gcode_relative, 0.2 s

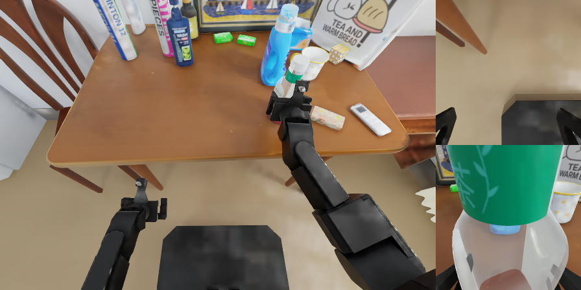R 635 -194 83, 98 -8 -15, -8 -100 1, 70. L 353 267 -170, 48 1 -88, -2 -100 -2, 99. Base. Camera 221 26 487, 49 -1 -87, -1 -100 0

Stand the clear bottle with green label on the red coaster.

T1 G91 G1 X0.3 Y0.0 Z-0.1 A0.0 B0.0 C0.0 S59.8
